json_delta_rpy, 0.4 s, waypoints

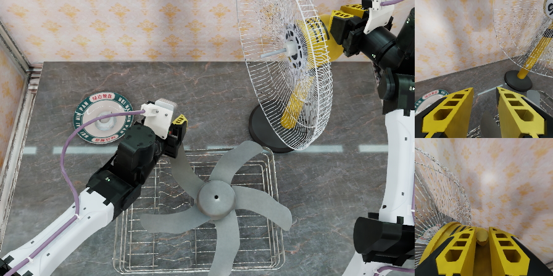R 540 -264 458, 86 49 -16, 50 -87 0, 17. L 407 78 264, 89 -34 -31, -36 -93 1, 34. Camera -27 -4 1029, 44 0 -90, 2 -100 1

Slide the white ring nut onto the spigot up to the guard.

{"right": {"position": {"x": 0.2, "y": -0.1, "z": -2.8}, "rotation": {"roll": 0.1, "pitch": 1.1, "yaw": 0.0}, "grip": 0.00}, "left": {"position": {"x": 42.5, "y": 102.8, "z": -101.6}, "rotation": {"roll": 5.3, "pitch": 19.0, "yaw": 9.0}, "grip": 0.63}}
